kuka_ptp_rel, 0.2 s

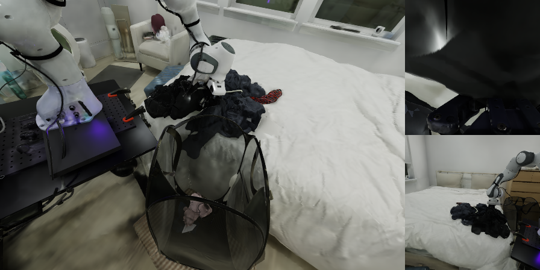R joints -26 42 4 -114 13 144 29, 513 -172 101, -11 24 -96, 90 43 0, 8. Camera 49 -698 638, 47 49 -74, 79 -61 9

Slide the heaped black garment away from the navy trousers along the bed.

PTP_REL {A1 0.19, A2 -0.39, A3 0.16, A4 -0.93, A5 0.17, A6 0.59, A7 0.13}
GRIP(7.9)
